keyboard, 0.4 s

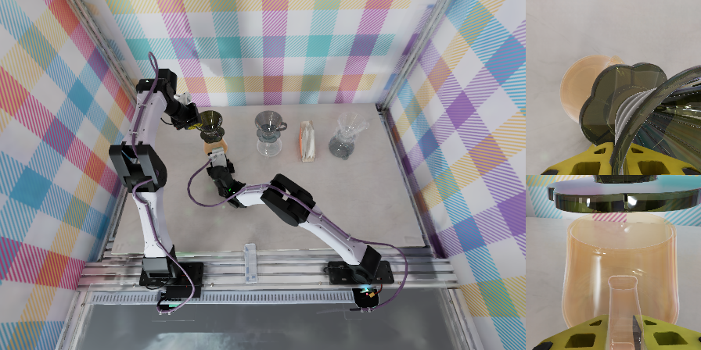R -198 802 557, -29 12 95, 96 -1 29, 13. L -254 680 614, 34 90 28, 90 -40 19, 4. Camera 854, -1 87 50, 100 1 0

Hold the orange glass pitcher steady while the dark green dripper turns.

R> x13 L> f12 s1 x4
